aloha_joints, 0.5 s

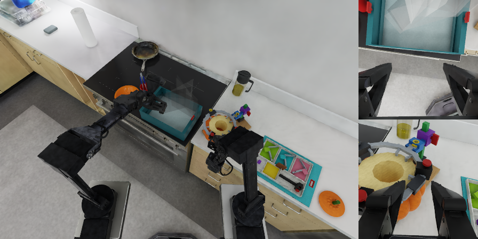R joints 37 26 60 65 -72 -12, 339 -264 190, 85 -44 -30, -41 -90 16, 37. L joints -25 6 14 1 40 -1, 431 109 304, 43 -19 -88, -39 -92 1, 78. Camera -99 -23 1082, 51 2 -86, 5 -100 1
[-0.440, 0.106, 0.242, 0.018, 0.697, -0.016, 1.00, 0.642, 0.462, 1.048, 1.134, -1.260, -0.205, 0.48]

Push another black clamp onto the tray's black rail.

[-0.440, 0.106, 0.242, 0.018, 0.697, -0.016, 1.00, 0.840, 0.559, 0.852, 1.414, -1.239, -0.222, 0.50]
